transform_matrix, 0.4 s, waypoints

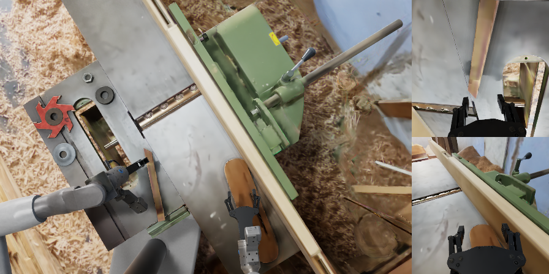R 467 -323 154, 92 26 -27, 28 -96 1, 71. L 491 35 65, 26 -13 -96, -58 77 -26, 55. Camera 547 -196 1144, 8 2 -100, 19 -98 0
right matrix: 0.260 0.278 0.925 0.467 0.090 -0.961 0.263 -0.323 0.961 0.015 -0.275 0.154; gripper: 0.071
left matrix: -0.769 -0.585 0.257 0.491 -0.627 0.767 -0.132 0.035 -0.120 -0.263 -0.957 0.065; gripper: 0.055

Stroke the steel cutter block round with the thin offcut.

right matrix: 0.259 0.271 0.927 0.468 0.093 -0.962 0.255 -0.331 0.961 0.020 -0.274 0.155; gripper: 0.072
left matrix: -0.868 -0.408 0.282 0.488 -0.389 0.913 0.124 0.002 -0.307 -0.002 -0.952 0.070; gripper: 0.051
